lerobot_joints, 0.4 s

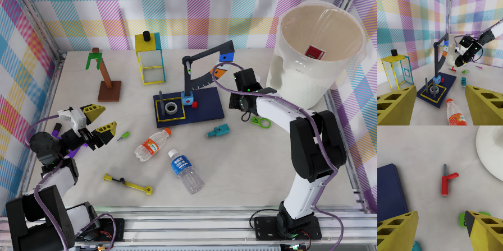R joints 19 103 67 -23 15 25, 430 -208 83, 56 -8 -83, -17 -98 -2, 60. L joints 20 66 15 66 73 -14, 277 237 240, 61 -79 7, -79 -61 1, 63. Camera -166 -6 948, 50 1 -87, -1 -100 -1
{"right_j1.pos": 18.6, "right_j2.pos": 102.9, "right_j3.pos": 67.5, "right_j4.pos": -22.9, "right_j5.pos": 14.7, "right_j6.pos": 24.9, "right_grip.pos": 65, "left_j1.pos": 20.2, "left_j2.pos": 65.8, "left_j3.pos": 15.1, "left_j4.pos": 65.8, "left_j5.pos": 72.6, "left_j6.pos": -14.4, "left_grip.pos": 67}

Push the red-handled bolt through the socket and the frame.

{"right_j1.pos": 17.1, "right_j2.pos": 108.1, "right_j3.pos": 72.3, "right_j4.pos": -27.1, "right_j5.pos": 13.4, "right_j6.pos": 25.9, "right_grip.pos": 66, "left_j1.pos": 20.2, "left_j2.pos": 65.8, "left_j3.pos": 15.1, "left_j4.pos": 65.8, "left_j5.pos": 72.6, "left_j6.pos": -14.4, "left_grip.pos": 68}
